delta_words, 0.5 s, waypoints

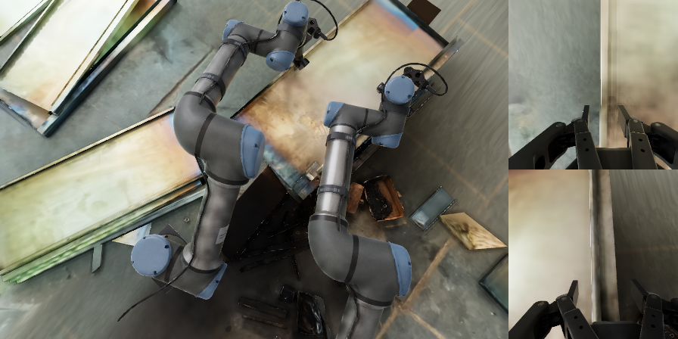R 485 1205 564, 30 91 30, 69 1 -73, 70. L 144 1255 745, 7 100 7, 69 0 -72, 40. Camera 1511, 0 97 26, 100 0 0

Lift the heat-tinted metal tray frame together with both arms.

R right 1 down 14 near 1 tipaway 0 close 1 L down 14 tipaway 0
